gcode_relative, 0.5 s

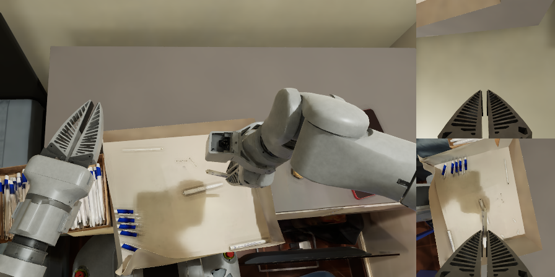R 548 -164 166, 5 6 -100, 98 -20 4, 8. L 665 104 288, 92 -39 -5, 39 92 -9, 10. Camera 372 27 881, 34 -19 -92, -14 -98 15

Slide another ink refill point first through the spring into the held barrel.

T1 G91 G1 X6.0 Y4.1 Z-61.9 A-11.5 B1.3 C8.4 S4.7
T2 G91 G1 X6.2 Y15.1 Z-17.5 A3.3 B7.2 C3.7 S11.5
